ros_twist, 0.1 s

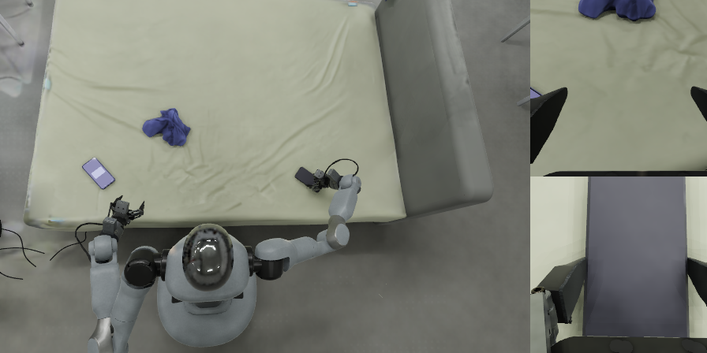R 436 -572 11, 29 40 -87, 81 -59 0, 79. L 297 331 213, 78 -22 -59, -27 -96 1, 98. Camera -7 1 1723, 26 -17 -95, -4 -98 17

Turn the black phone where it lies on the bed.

right_twist: {linear: {x: 0.025, y: 0.001, z: 0.032}, angular: {x: 0.00, y: 0.00, z: -0.65}}
right_gripper: {position: 0.056}
left_twist: {linear: {x: 0.000, y: 0.000, z: 0.000}, angular: {x: 0.00, y: 0.00, z: 0.00}}
left_gripper: {position: 0.098}
